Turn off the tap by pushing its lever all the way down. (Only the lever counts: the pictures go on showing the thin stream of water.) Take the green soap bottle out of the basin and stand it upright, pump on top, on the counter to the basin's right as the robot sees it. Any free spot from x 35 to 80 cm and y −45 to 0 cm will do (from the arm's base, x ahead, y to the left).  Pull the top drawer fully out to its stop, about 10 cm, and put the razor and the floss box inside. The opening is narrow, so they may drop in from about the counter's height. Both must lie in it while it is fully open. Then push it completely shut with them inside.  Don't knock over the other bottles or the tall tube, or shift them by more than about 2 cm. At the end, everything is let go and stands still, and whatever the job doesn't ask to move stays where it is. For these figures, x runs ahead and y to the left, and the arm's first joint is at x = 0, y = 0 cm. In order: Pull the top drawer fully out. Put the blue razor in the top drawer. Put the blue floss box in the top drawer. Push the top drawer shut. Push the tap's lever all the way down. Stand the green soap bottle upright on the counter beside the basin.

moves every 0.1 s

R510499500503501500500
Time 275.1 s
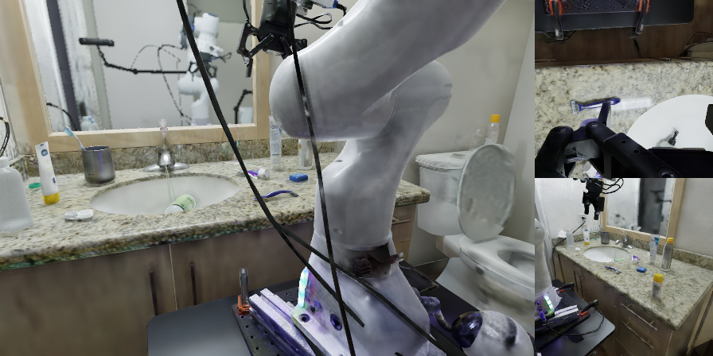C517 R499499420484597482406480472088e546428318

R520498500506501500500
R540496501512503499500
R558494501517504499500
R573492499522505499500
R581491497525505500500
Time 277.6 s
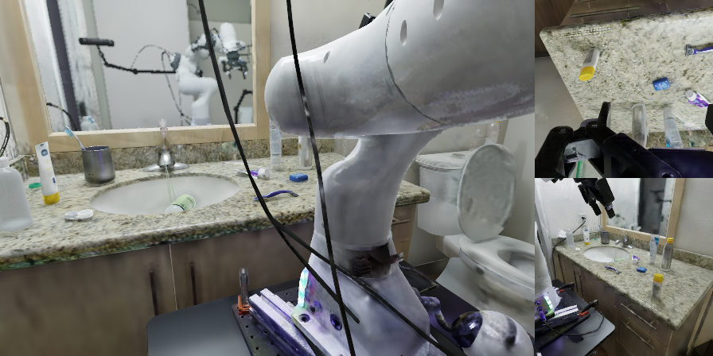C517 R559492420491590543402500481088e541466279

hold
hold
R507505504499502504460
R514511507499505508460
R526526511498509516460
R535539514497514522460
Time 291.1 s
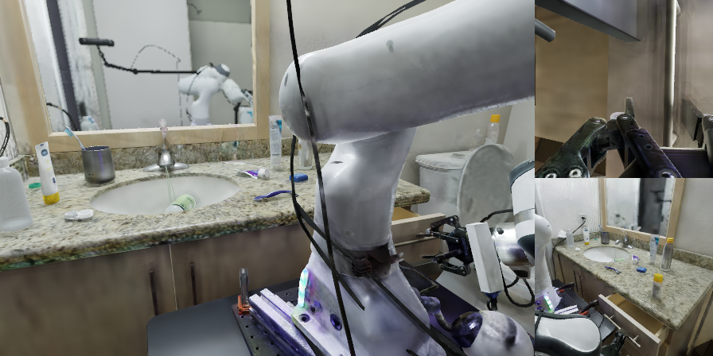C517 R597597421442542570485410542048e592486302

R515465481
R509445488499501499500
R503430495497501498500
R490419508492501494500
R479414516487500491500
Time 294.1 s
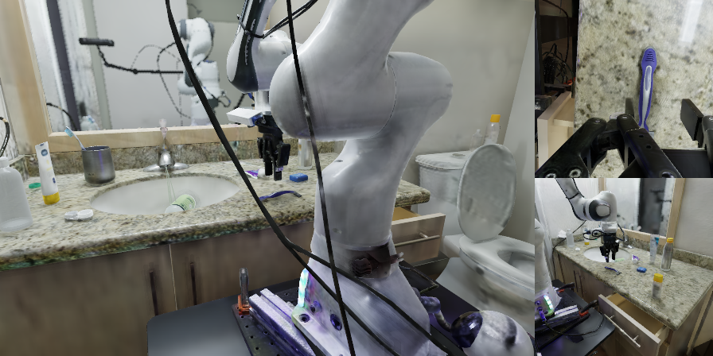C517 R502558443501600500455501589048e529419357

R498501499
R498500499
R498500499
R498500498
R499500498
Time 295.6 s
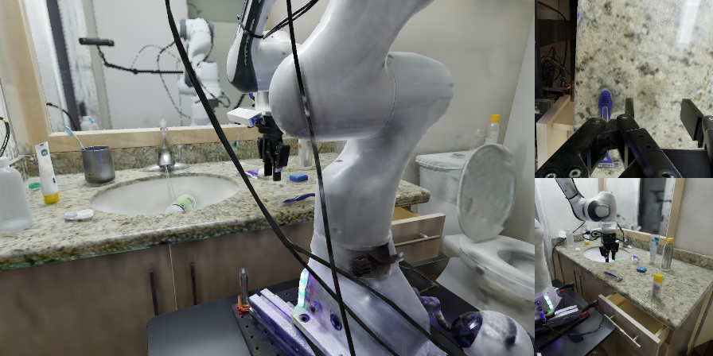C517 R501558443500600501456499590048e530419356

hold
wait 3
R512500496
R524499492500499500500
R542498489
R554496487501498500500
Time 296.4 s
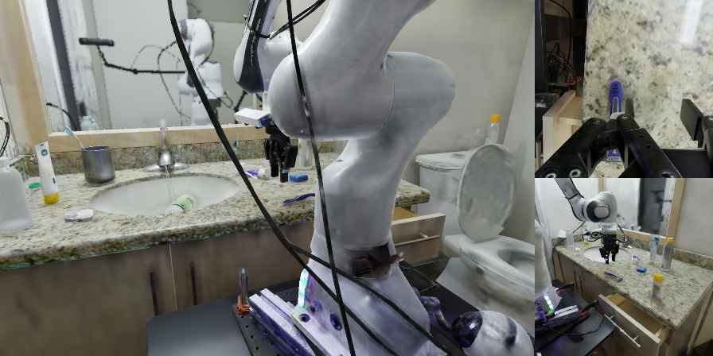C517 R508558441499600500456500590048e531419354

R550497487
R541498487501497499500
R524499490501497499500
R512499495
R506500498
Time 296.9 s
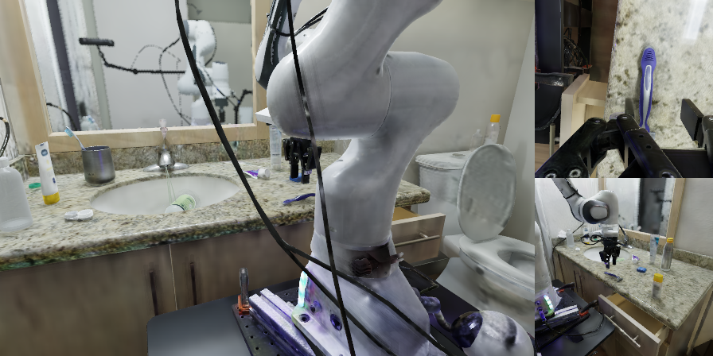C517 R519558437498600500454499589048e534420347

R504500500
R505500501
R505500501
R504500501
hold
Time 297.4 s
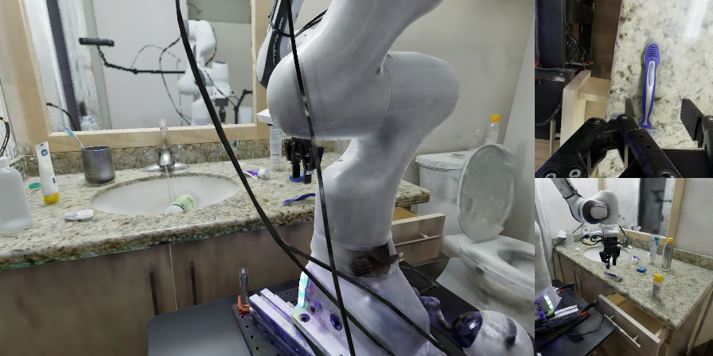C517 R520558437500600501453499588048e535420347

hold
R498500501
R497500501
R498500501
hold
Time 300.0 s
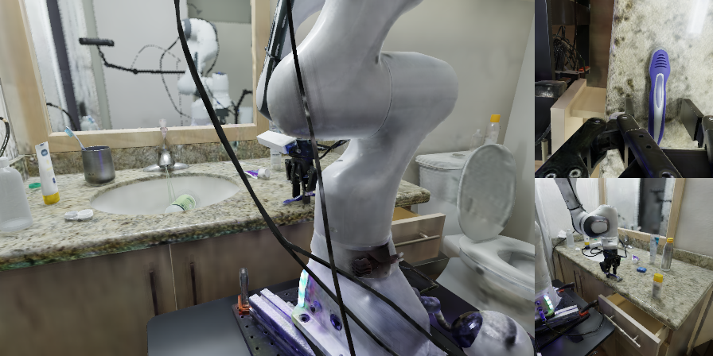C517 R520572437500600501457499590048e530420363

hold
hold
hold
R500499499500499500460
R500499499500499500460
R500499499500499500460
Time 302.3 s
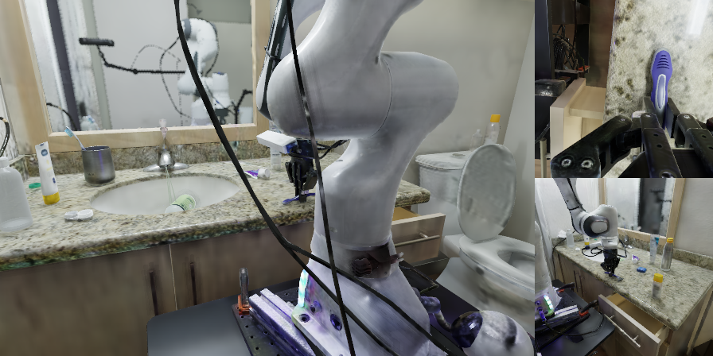C517 R520572437500600501456499590015e530420362

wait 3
R500490500
R500481500
R506467500
R513456500
R529455499501502500490
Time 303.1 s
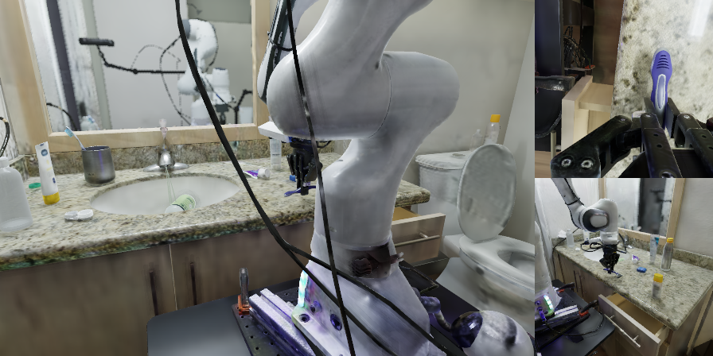C517 R522564436500600500456500590015e533420353

R543459498
R561471497501507500490
R573483497501510500490
R576497493500509500490
R573507490500507499490
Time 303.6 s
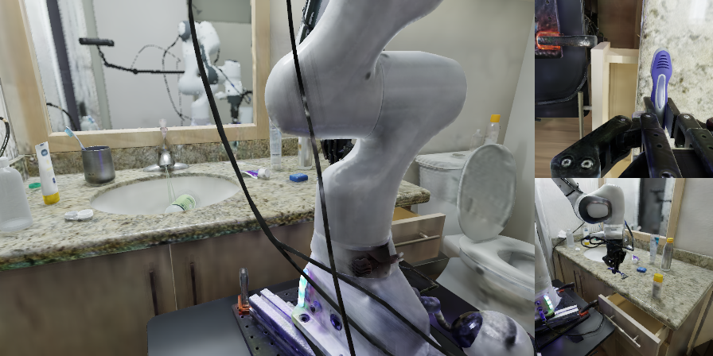C517 R544555434499600501465499594015e536421340

R560519490499504499490
R547529492
R531540497
R520548501
R513545503
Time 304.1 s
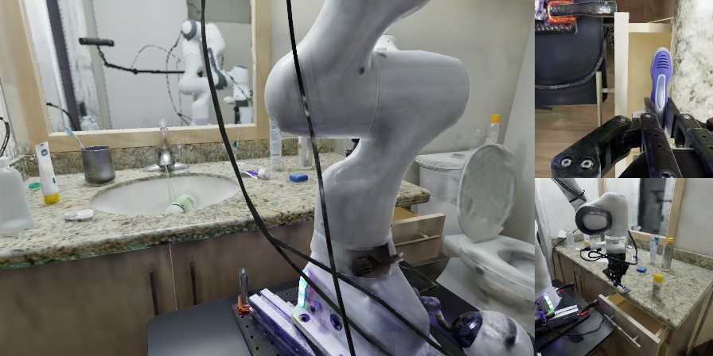C517 R558564430499600500468499595015e538420346

R509539505
R506527507
R505517508
R505510509
R505505510
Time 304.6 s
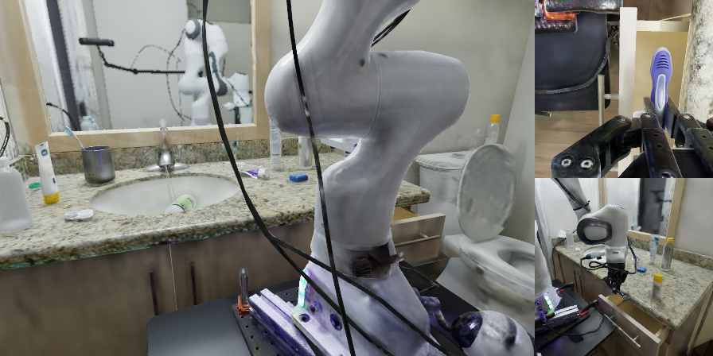C517 R558571429499600499467501594015e538420356

R505504510
R505504508
R504503506
R502503503
R501501502
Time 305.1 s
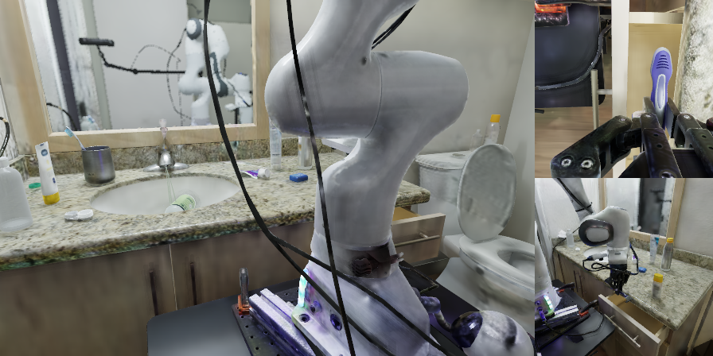C517 R560572431500600500467500595015e538420359

hold
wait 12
R499500498
R499500498
R499501497
R499501497
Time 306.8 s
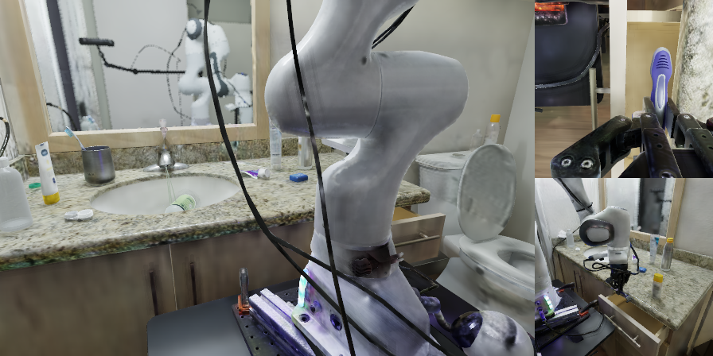C517 R560572431500600501467500595015e538420360

R499500498500500500540
R500500499500500500540
R500500499500500500540
R500500499500500500540
R501500499500500500540
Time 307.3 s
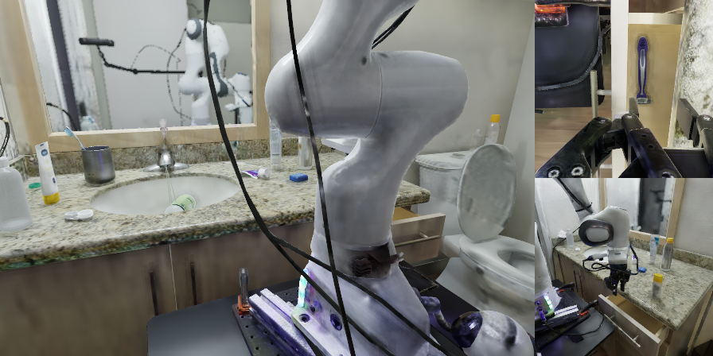C517 R559572431500600500467500595046e538420359

R501500500500501500533
R501500500500500500524
R501500500500500500515
R500500500500500500507
hold
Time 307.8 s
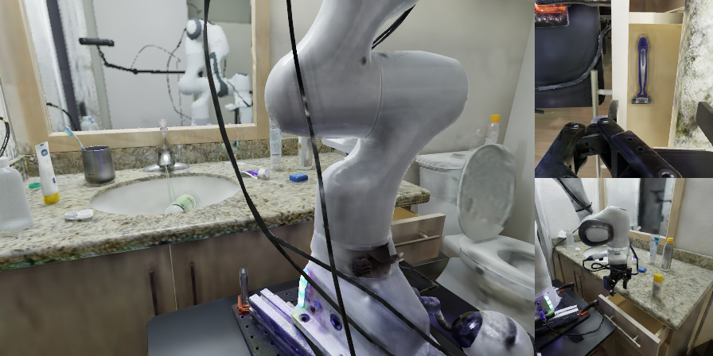C517 R560572431500600501468499595074e538420358

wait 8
R500490501
R500480501
R496469506
R493460511500498499500
R485463526500496499500
R478469538500494498500
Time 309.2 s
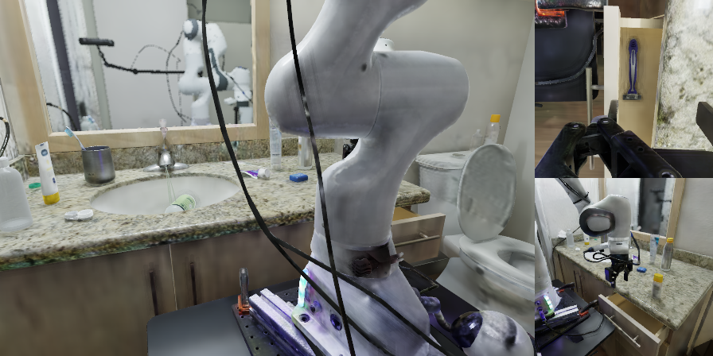C517 R557562435499600502465497593074e538420350

R468477552499493498500
R458484563497492499500
R452488570496491499500
R452492575496490498500
R452495576496491498500
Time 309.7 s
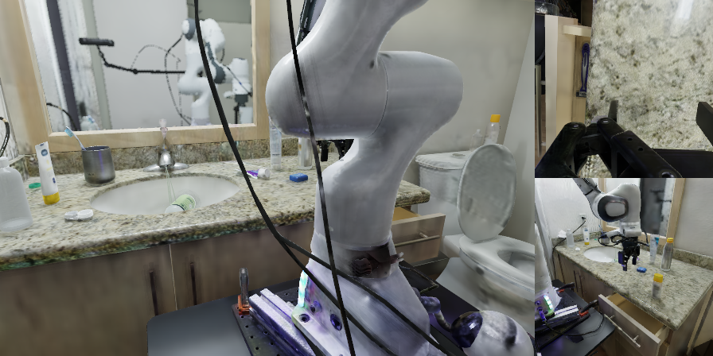C517 R541553456498600505454495589074e535420357

R452498576495492498500
R455502571495493498500
R458505567496494498500
R466515554496496498500
R472524543496497498500
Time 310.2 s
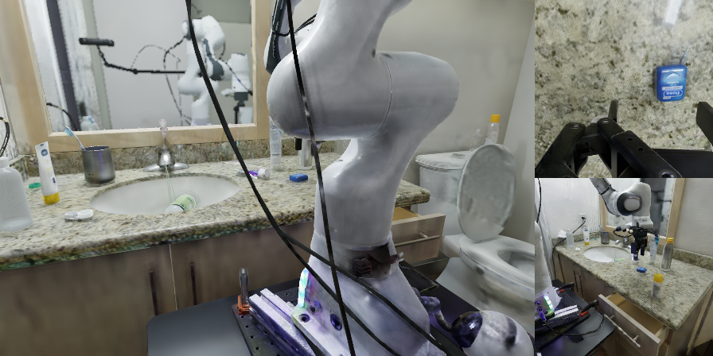C517 R527550477499600504448496586074e528423374

R482529529496498499500
R488531519496498499500
R492524513497499499500
R493517511
R493511510
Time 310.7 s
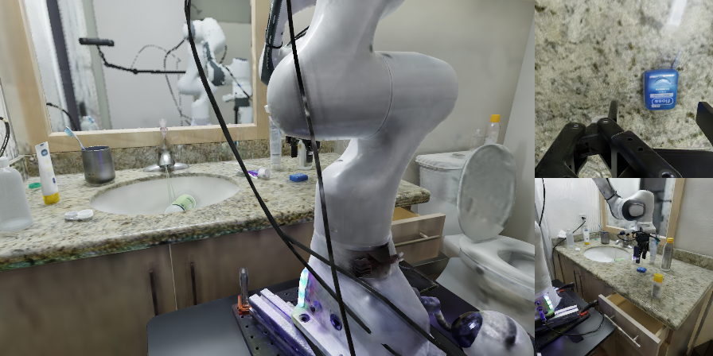C517 R525557481500600500448499585074e525426383

R492508509
R492507508
R492508508
R493508507
R495507505
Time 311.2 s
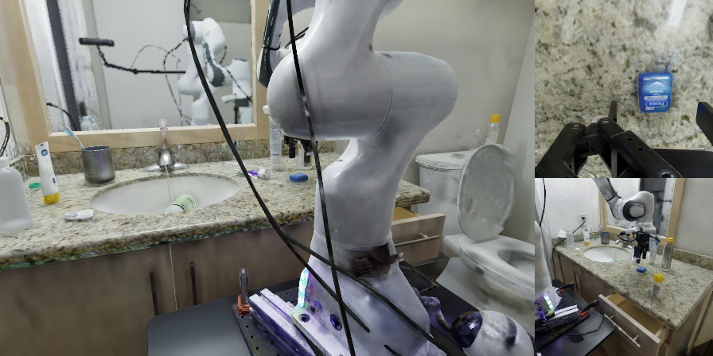C517 R523558483500600500447500585074e524427385

R498504504
R500501502
hold
R501498500
R501498499
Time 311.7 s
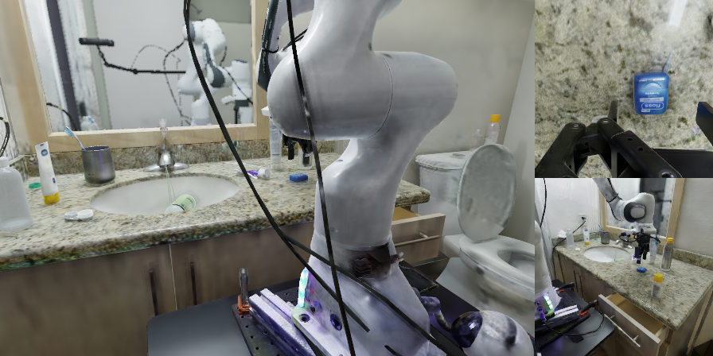C517 R523559484500600500447500585074e523427386

R501498499
R501498498
R501499498
R501499498
R501499498
R501499498
R501499498
R501499498
R501499498
R501499498
R500500497
R500500497
R500500498
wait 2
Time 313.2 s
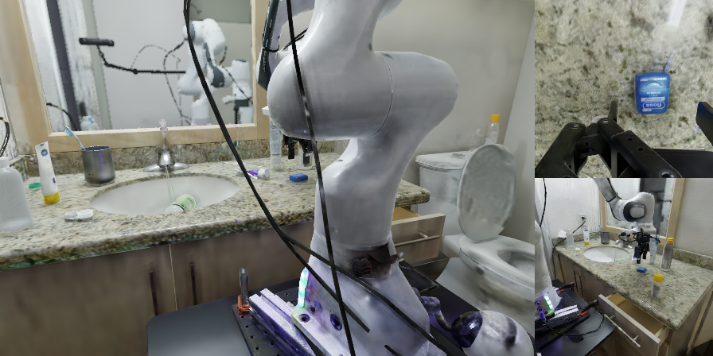C517 R523558483500600500447500585074e524427386

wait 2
R501511502500497500500
R502522504500495500500
R502532504500495500500
R502539505500496500500
R501539506
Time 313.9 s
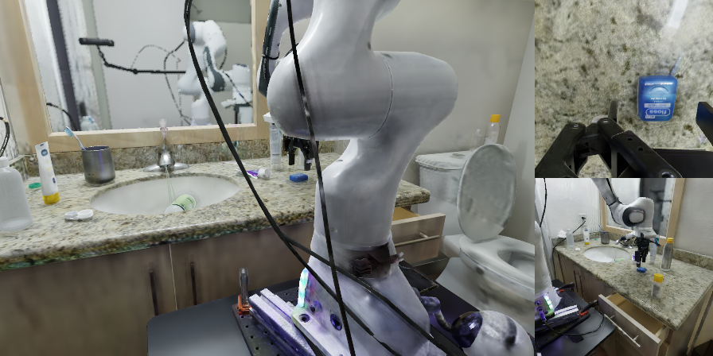C517 R524565483499600501443499582074e523429389

R500535506
R498524506
R497515506
R497508506
R497505506
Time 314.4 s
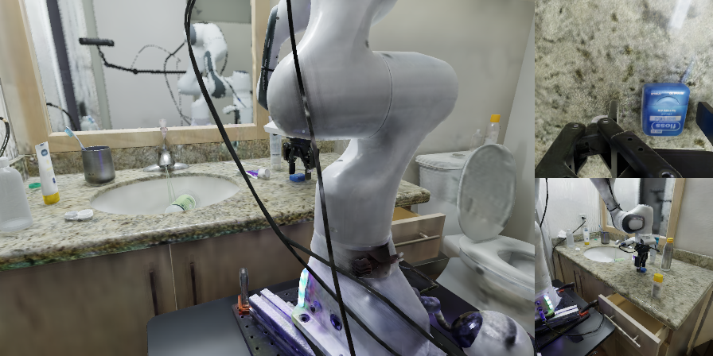C517 R524571483500600501443499582074e522431393

R497504506
R498504506
R499504506
R499503505
R500502503
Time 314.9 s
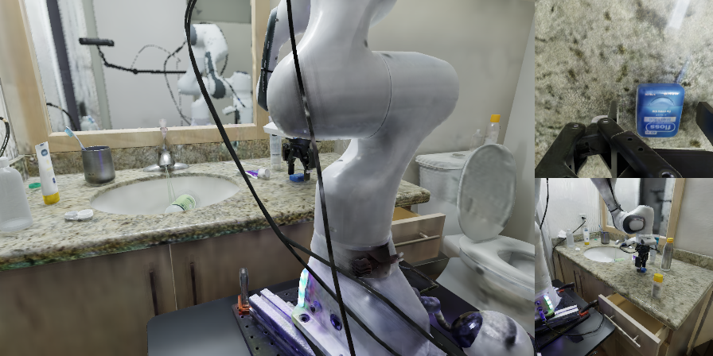C517 R524572484499600501443499582074e522432394

hold
hold
hold
hold
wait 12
R500499498500500500460
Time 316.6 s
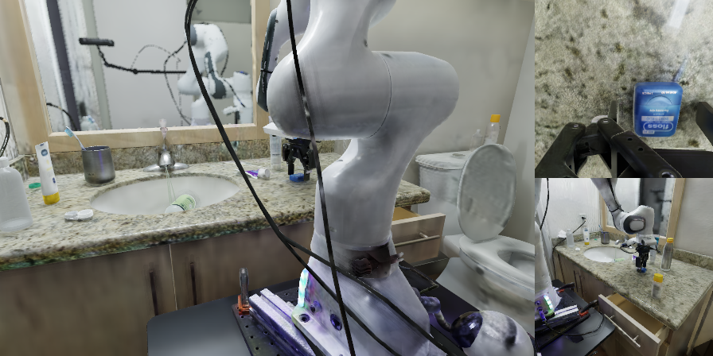C517 R524572485500600501443499582073e521432395

R500500498500500500460
R500500498499500500460
R500500498499500500460
R500500498499500500460
R500500498499500500460
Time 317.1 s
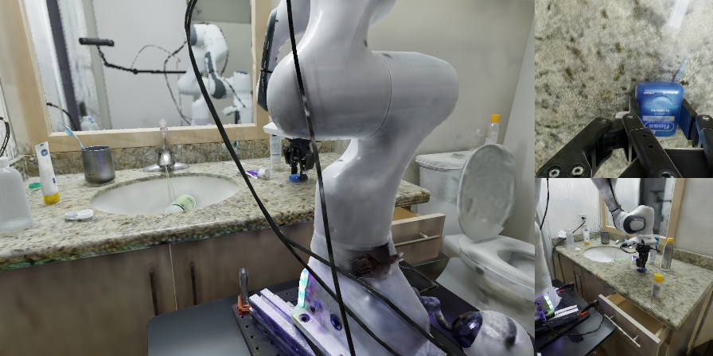C517 R524572485500600501443499582040e521432395

R500500498500500500460
R500500499500500500460
R500500499500500500460
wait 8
R500490500
R500479500
R506469495500501500490
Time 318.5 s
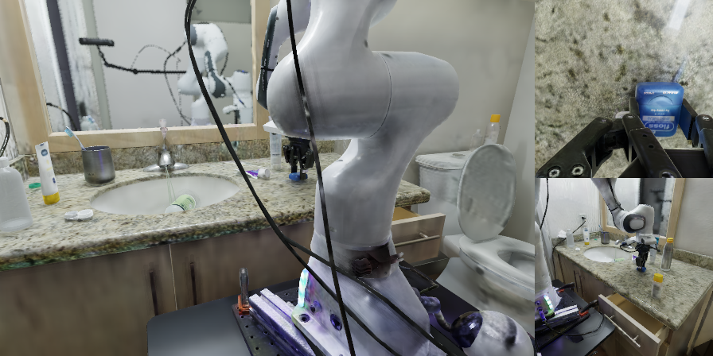C517 R523570484499600500443499582040e522431393

R513462491
R528468478500503499490
R540476466500505498490
R554486453500507498490
R562491444500508498490
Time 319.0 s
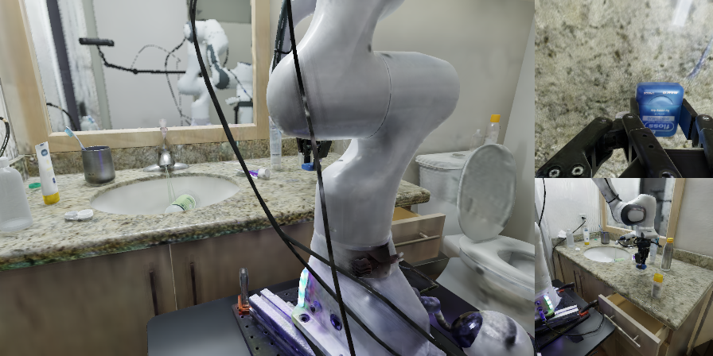C517 R535561475498600499448500585040e527425382

R567492440501509498490
R567491441502509499490
R566490443503510499490
R565490445504510499490
R563492448504509498490
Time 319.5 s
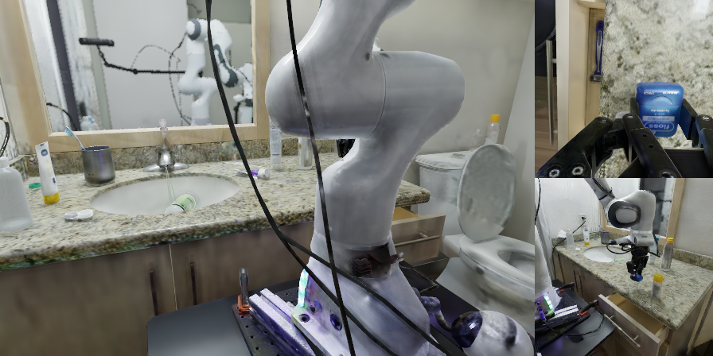C517 R560559452498600497460502592040e536421366

R560495451504508498490
R550504461504506498490
R542512470504505498490
R529526483503503497490
R520537492503501497490
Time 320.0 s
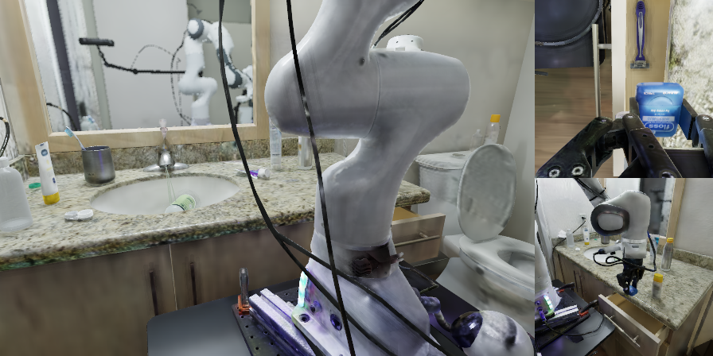C517 R575562437497600499468500595040e539420358

R514537500502500497490
R512535504501500497490
R512524508501499496490
R511514509501499496490
R511506510501500496490
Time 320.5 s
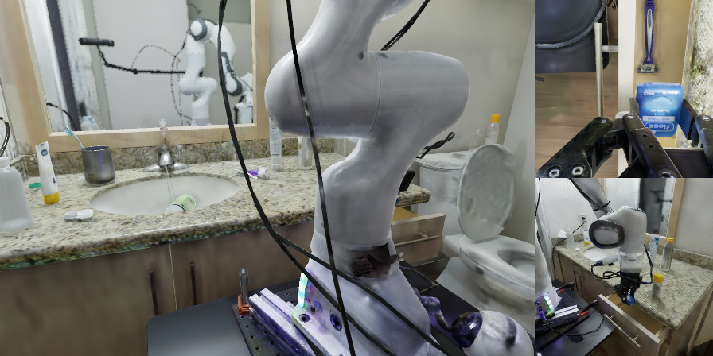C517 R576572435497600499468500595040e539422367

R510502511502500497490
R510500511502500497490
R510500511502500497490
R509501509
R508502507
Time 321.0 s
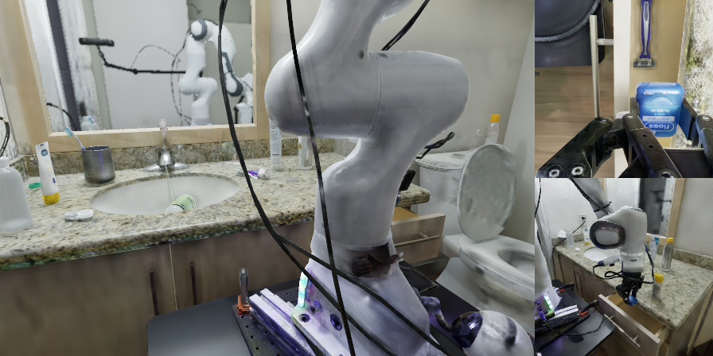C517 R578572437499600501468499595040e539422369

R505502504
R503501502
R501501500
hold
hold
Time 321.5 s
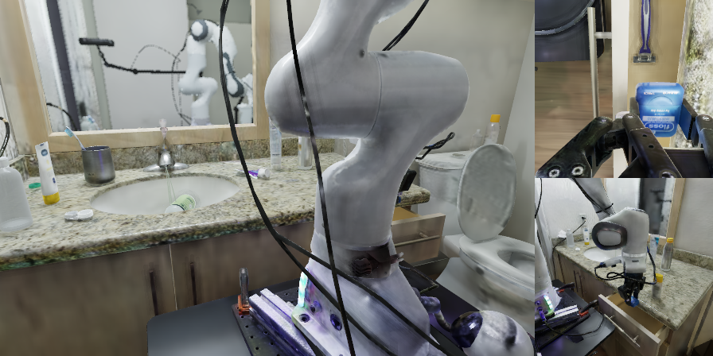C517 R579572437500600500468500595040e539422371

R499499499
R498499499
R498499499
R498499499
R498499499
R498499499
R498499499
R498499499
R498499499
R498499499
R498499499
R498499499
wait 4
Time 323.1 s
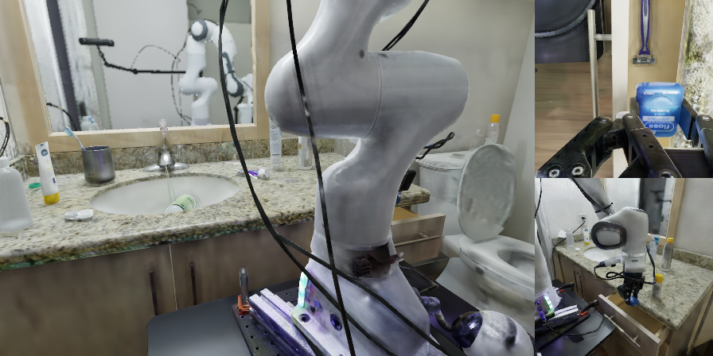C517 R578572437500600501468499595040e539422370

hold
hold
R501500500500500500518
R501500500500500500518
R501500500500500500518
R501500500500500500512
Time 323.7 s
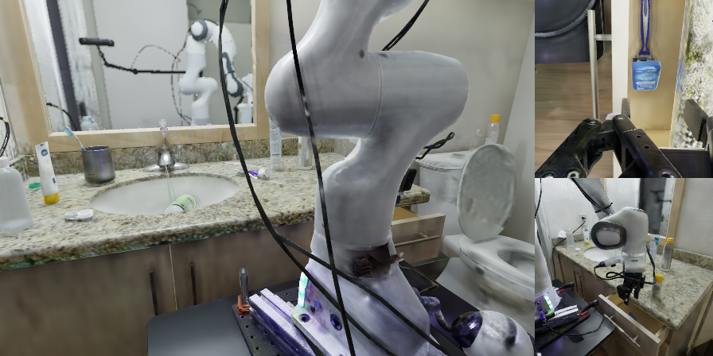C517 R578572437500600501468499595056e539422370

hold
hold
hold
hold
hold
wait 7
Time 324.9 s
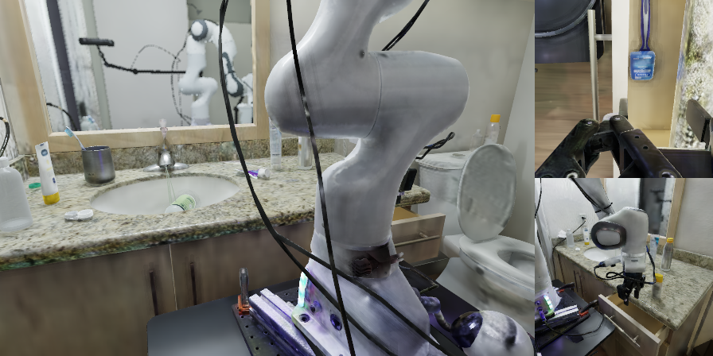C517 R578572437500600501468499595058e539422370

R510506498500500500460
R519512495500500500460
R533516489503500502460
R544519484505499503460
R542507480510498506463
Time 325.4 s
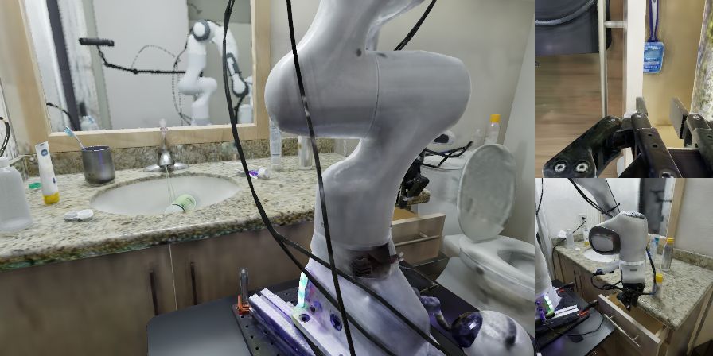C517 R586575433495600506468493595023e541423372

R536495479514497509473
R521477480521496513481
R508463480526496517491
R499466483528496518500
R496473484528496518500
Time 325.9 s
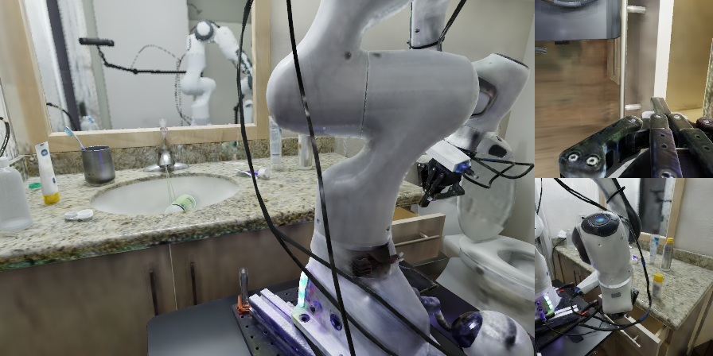C517 R595569423478593531469463588000e545422365

R496500484525496516500
R497524483520496514500
R503552482516497511500
R510575481511496510500
R512583484506496508500
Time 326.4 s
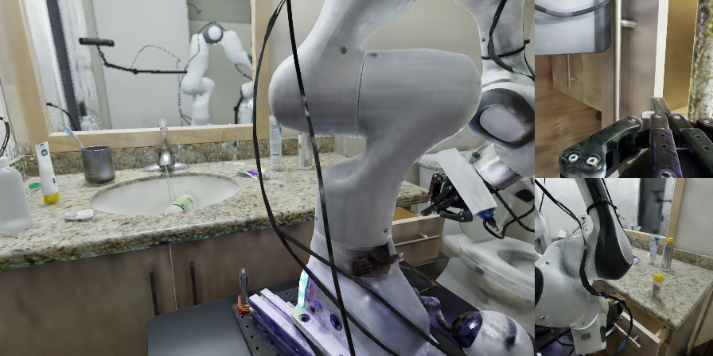C517 R594576417465574557476434571000e553427373

R512586487502496507500
R505576497499496505500
R500564506498496504500
R496543515498497504500
R494527521498498503500
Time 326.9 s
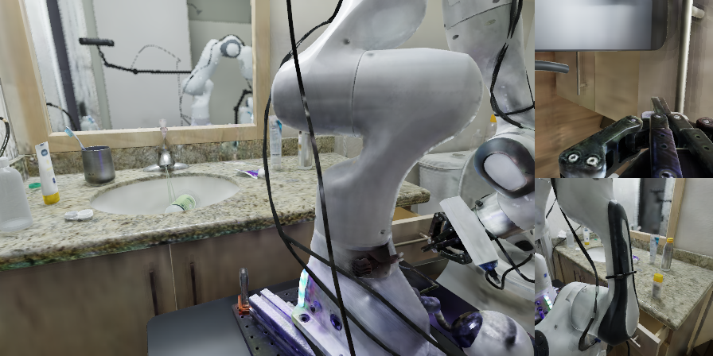C517 R595597416461573557476433570000e567443395

R494515523499499503500
R493508523
R490506525498500502500
R488506528497500503500
R484506538497500503500
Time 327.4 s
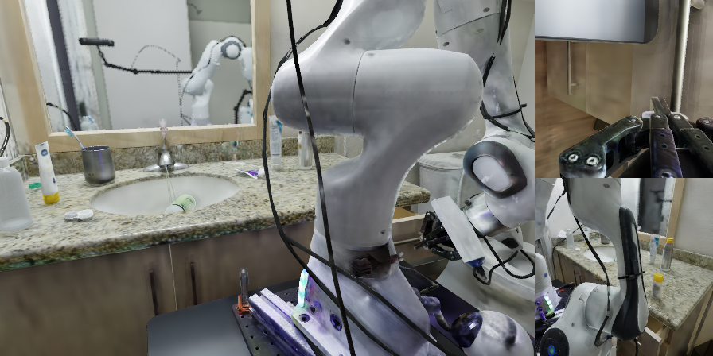C517 R594598423461572558475431568000e566445398

R480506547497500503500
R478506553497501503500
R477505555496501503500
R480505547496501503500
R483504539496501503500
